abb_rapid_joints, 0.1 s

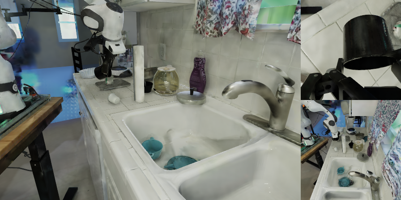R joints -4 8 9 -128 29 120 -5, 470 133 140, -23 43 -88, 17 90 39, 76. Camera 675 -878 367, 2 93 -36, 100 -2 0
MoveAbsJ [-4.3,7.7,8.8,-128.1,29.3,120.0,-5.4], vmax, fine, tool0;
g_MoveTo 76.0;

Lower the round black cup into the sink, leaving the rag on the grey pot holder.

MoveAbsJ [-7.1,5.4,7.1,-131.1,32.0,126.0,-17.4], vmax, fine, tool0;
g_MoveTo 36.0;
